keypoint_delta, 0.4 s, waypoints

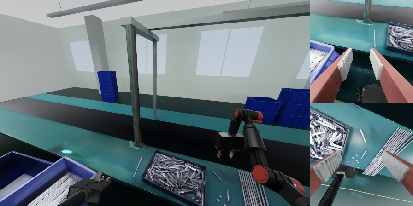R 441 547 500, -1 100 0, 100 1 0, 70. L -263 583 379, 9 61 78, 99 -1 -11, 30. Base. Head 0 21. Camera 774, 0 36 93, 100 0 0

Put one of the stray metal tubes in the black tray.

R499500500 L500499500495501501504501500 B516489509
